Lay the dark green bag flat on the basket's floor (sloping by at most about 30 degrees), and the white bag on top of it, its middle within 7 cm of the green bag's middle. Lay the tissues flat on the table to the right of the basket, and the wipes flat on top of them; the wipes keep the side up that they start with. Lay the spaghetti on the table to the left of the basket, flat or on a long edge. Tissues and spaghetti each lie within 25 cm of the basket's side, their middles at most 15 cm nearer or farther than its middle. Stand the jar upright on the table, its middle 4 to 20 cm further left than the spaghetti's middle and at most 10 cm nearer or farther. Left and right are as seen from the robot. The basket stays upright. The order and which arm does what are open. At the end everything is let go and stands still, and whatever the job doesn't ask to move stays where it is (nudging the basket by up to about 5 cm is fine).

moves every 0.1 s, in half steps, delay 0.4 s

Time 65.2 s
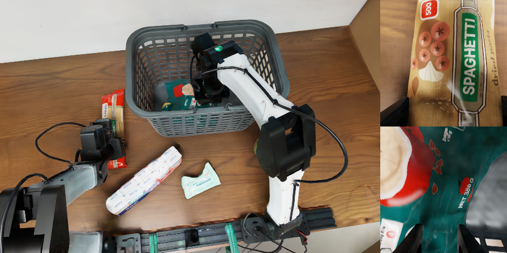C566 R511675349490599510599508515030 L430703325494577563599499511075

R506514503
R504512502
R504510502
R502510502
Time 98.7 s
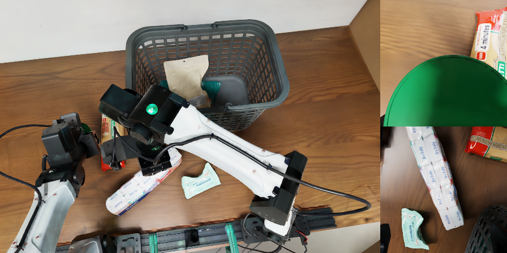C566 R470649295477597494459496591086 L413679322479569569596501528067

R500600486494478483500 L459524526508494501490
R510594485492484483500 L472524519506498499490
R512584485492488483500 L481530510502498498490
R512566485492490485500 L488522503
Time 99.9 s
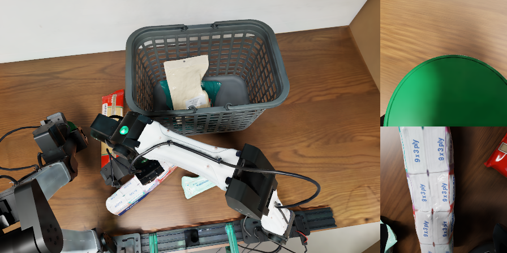C566 R463674295488599494438497578090 L396693329469565569592501540067

R514530483491494491500 L503518492
R514528483491494491500 L503510492
R510522485493496491500 L500502496
R508520487493496493500
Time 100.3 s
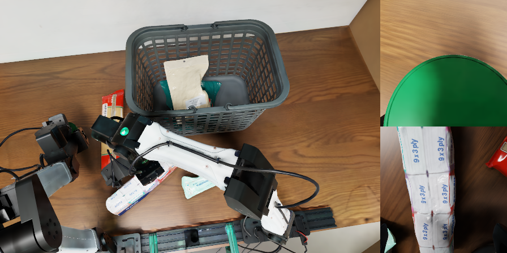C566 R463675295488599494437497578090 L396695329469565569592501540067

R503516488494498495500
R503510492
R500502496
hold
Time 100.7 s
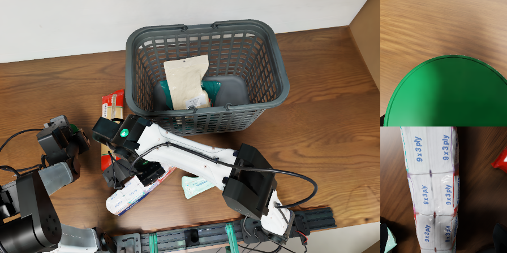C566 R464677294491599493436499577090 L397697329470566569592501540067

hold
hold
hold
hold
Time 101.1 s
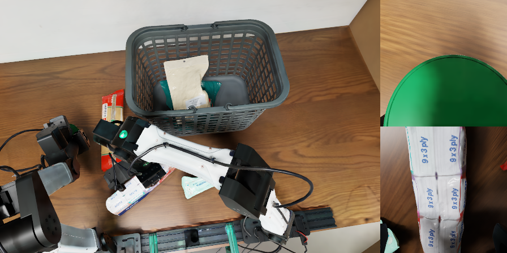C566 R465679293492599491436502577090 L397697329470566569592500539067

R496516498 L500498500500500500532
R492534495 L500498500500500500532
R495558489498498500500 L500498500500500500525
R495570487
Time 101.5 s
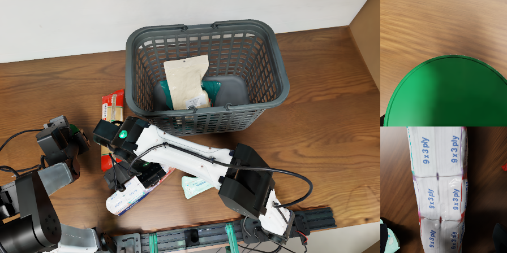C566 R465679293492599491436502577090 L397697329471566569592500539067

R497572488 L505490491
R497568490 L508480481
R497554492 L516468466
R499544494 L519462458
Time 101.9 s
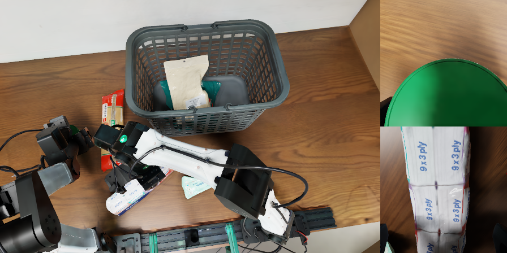C566 R463685292492599491435502576090 L397697329471566569592500539097

R500526498 L521460452
R500512500 L521458454
R500504500 L521460454
L521462456
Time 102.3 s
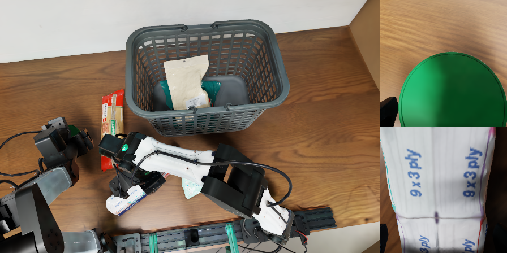C566 R463696290493599490434503575090 L398693325471566569592500539097

L516472462
L513480469
R500502500500504500460 L508496481
R500500500500502500460 L505506489
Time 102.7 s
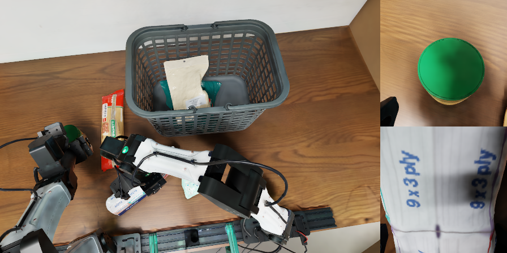C566 R463698290493599490433503575090 L402685317471566569592500539097

R498500500502502500460 L505512492
R500498500502502500460 L505514492
R500498500500502500460 L503512492
R500498500500500500460 L503510494
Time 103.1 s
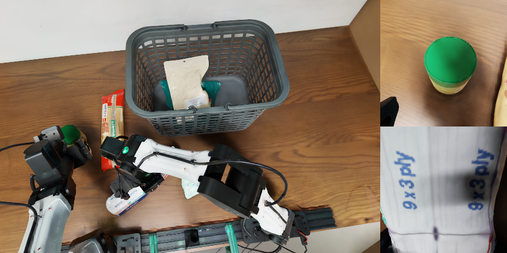C566 R463698290493599490434503575065 L403680314470564571592500539097

R500498500502500500460 L502504496
R500482500
R500466500
R498448502
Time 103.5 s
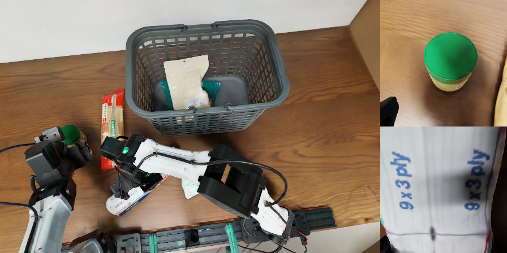C566 R463698290493599490434503575059 L404681313470565570592500539097

R494436503
R483430510505498509490
R472426515506498515490
R474428515506498515490
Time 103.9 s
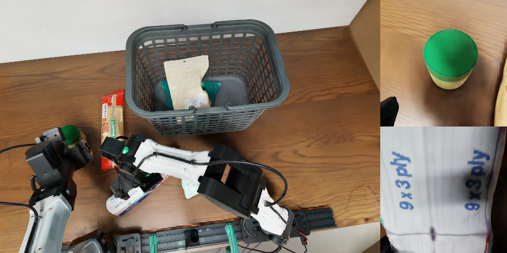C566 R464698289495599489435505576059 L404682312471566569592500539097

R476430515506498515490
R478432516506498515490
R478432516508498515490
R478430514508498515490
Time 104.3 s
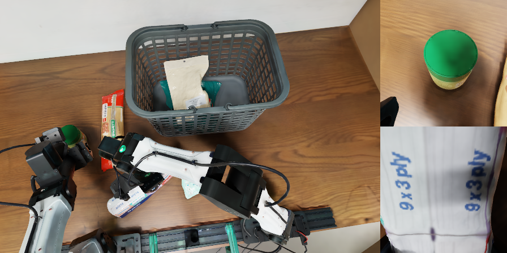C566 R465694288498599487436509576059 L404682312471566569592500539097

R478430514508498515490
R478434516508498517490
R478440516508498517490
R480442514508498515490
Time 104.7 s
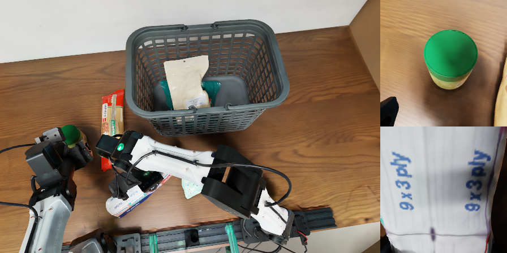C566 R465692288499599487436509576059 L404682312471566569592500539097

R480442514508498515490
R478442514508498517490
R478444514508498517490
R483450512506498515490
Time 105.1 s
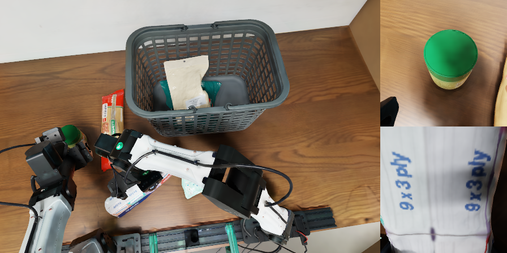C566 R465690288499599487436509576059 L404682312471566569592500539097

R489466511505498509490
R497488506
R502504502
R504506502
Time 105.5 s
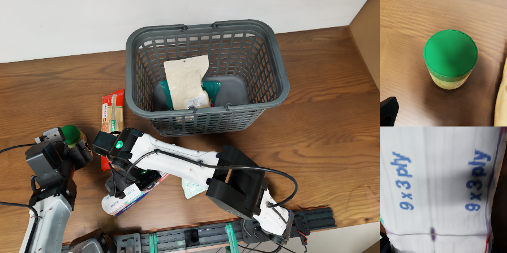C566 R463686289495599489436505576059 L404682312471566569592500539097

R504506500
R504506500
R502506500
R502506498
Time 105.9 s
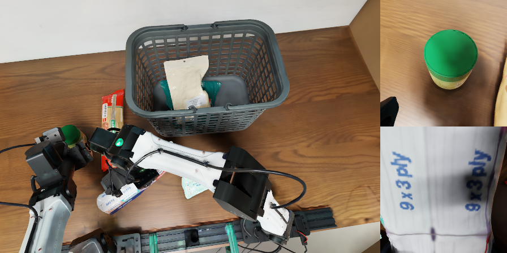C566 R462682290491599491435502576059 L404682312471566569592500539097

R502506498
R502506500
R502506500
R502506500
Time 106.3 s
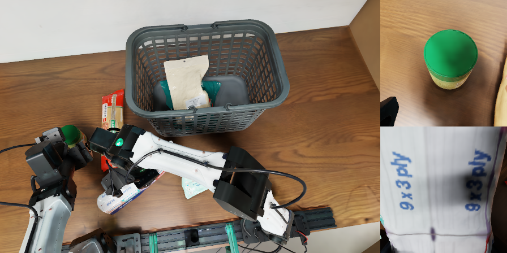C566 R462682290492599491435502576059 L404682312471566569592500539097

R510500499500510498490
R520494498500520498490
R536486498500536498490
R547476497500548498490
R546466501502556502490
R546466505502560502490
R550474506502564500490
R550478504500564500490
R552482502500564500490
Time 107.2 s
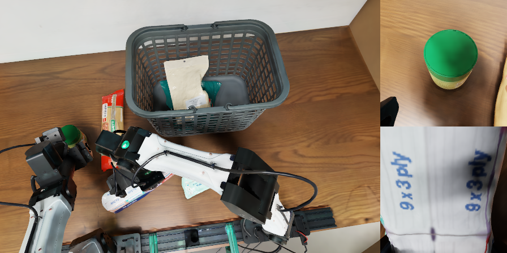C566 R467681288493599491445504584059 L404682312471566569592500539097

R552482502500564502490
R552484502502564502490
R552484502502564502490
R552486502502564500490
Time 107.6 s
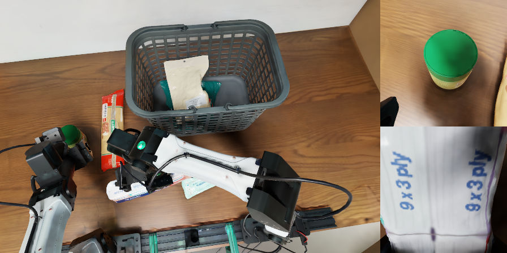C566 R475677288491599495470502595059 L404682312471566569592500539097

R552488504500564500490
R554490504500564500490
R558492502500566500490
R558494500500564498490
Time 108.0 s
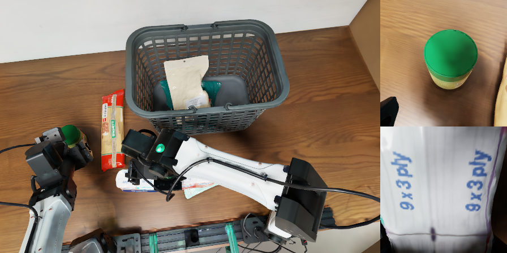C566 R483673287490599498498502600059 L404682312471566569592500539097

R561494499500564498490
R560498501500564498490
R560498501500564498490
R560498501502564498490
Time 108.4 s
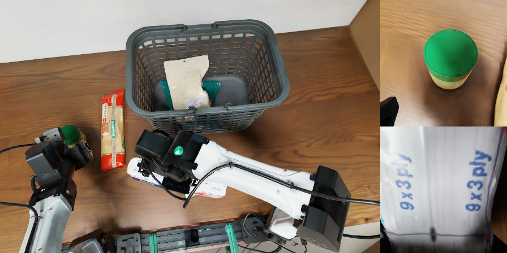C566 R490671286489599501526502597059 L404682312471566569592500539097

R560500501502564498490
R562500501500566498490
R562502503500566496490
R560502503500564496490
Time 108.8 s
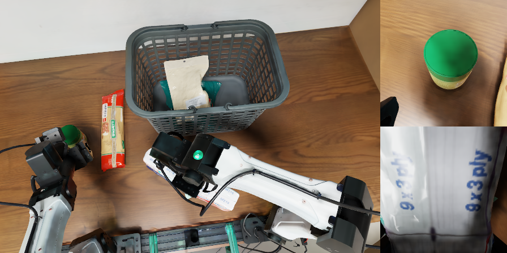C566 R499669285489599505552502586059 L404682312471566569592500539097

R560504503502564496490
R560504505502564498490
R562504505502564498490
R562504507500564496490
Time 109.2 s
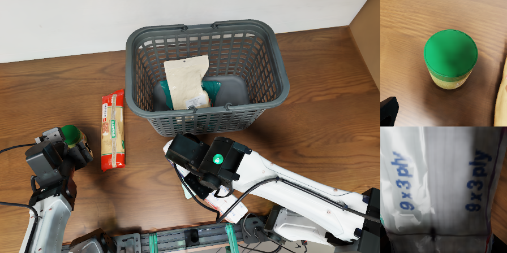C566 R507667284491599507574501567059 L404682312471566569592500539097

R562504505500562496490
R560506507500562496490
R560506507500562496490
R559506511502562496490
